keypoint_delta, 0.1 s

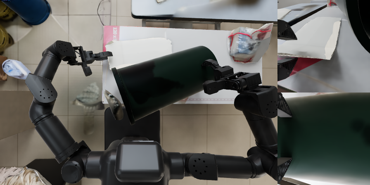R 404 743 105, -8 97 23, -31 -24 92, 89. L -141 950 247, 79 56 25, -53 83 -17, 41. Camera 1754, 6 100 0, 100 -6 0

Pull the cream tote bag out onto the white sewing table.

R499502500499498502502502494 L472488490489511496499507499
